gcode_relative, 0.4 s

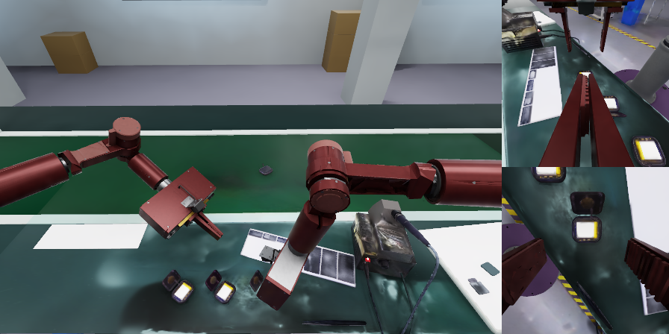R 506 -52 91, 10 16 -98, 86 -51 0, 69. L 591 86 140, -46 -76 -47, -85 52 -1, 0. Base. Camera 255 0 612, 78 1 -63, 1 -100 0

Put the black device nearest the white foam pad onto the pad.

T1 G91 G1 X22.0 Y-1.7 Z-16.1 A8.4 B-7.5 C-2.6 S69.1
